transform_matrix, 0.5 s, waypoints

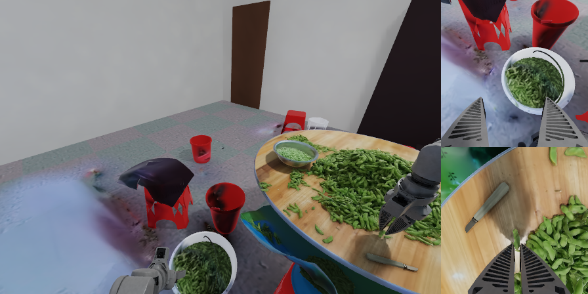R 449 -570 40, 5 -6 -100, 90 43 2, 10. L 435 249 -223, 50 4 -87, 0 -100 -4, 118. Base. Camera 44 25 624, 87 0 -50, 0 -100 -1
right matrix: -0.427 0.903 0.051 0.449 0.901 0.429 -0.056 -0.570 -0.072 0.022 -0.997 0.040; gripper: 0.010
left matrix: 0.866 0.000 0.499 0.435 -0.021 -0.999 0.037 0.249 0.499 -0.043 -0.866 -0.223; gripper: 0.118
base: 0.000 0.000 0.000

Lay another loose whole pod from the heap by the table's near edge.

right matrix: -0.467 0.884 0.009 0.426 0.884 0.467 -0.003 -0.452 -0.007 0.007 -1.000 0.041
left matrix: 0.867 0.000 0.499 0.435 -0.021 -0.999 0.037 0.249 0.498 -0.043 -0.866 -0.223
